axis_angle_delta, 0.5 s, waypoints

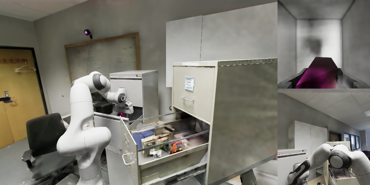R 577 227 272, 0 -1 -100, 9 -100 1, 46. Camera -338 -563 783, 81 54 -23, 54 -84 -5

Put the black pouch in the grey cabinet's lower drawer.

position: 1.2 -0.1 -8.6; rotation: 0.98 -0.13 0.14 0.4; gripper: 3.9
